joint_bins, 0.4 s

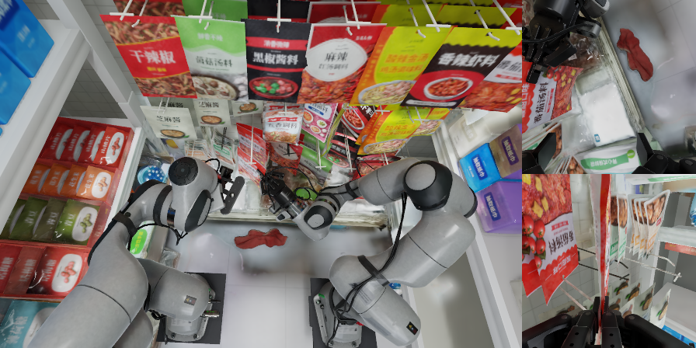R joints -43 50 49 -151 126 99 -28, 452 38 335, 64 73 25, -75 66 0, 5. L joints -17 -51 -3 -170 -5 136 99, 327 161 411, 27 -13 -95, -87 40 -30, 90. Camera -37 23 1277, 45 1 -89, 4 -100 1

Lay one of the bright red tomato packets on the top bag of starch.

121 122 133 114 128 124 125 0 128 128 128 128 128 128 128 255
